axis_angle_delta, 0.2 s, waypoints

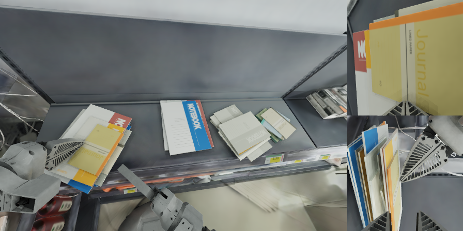R 426 98 97, 71 69 -9, 6 6 100, 28. L 535 244 83, 63 -33 -70, -60 36 -71, 0. Base. Camera 344 27 531, 51 -19 -84, -16 -98 13

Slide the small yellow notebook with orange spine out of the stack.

right position: 0.0 0.0 0.0; gripper: 2.8
left position: -0.3 -0.5 -0.1; rotation: -0.09 0.99 -0.09 0.2
base: 0.0 0.0 0.0
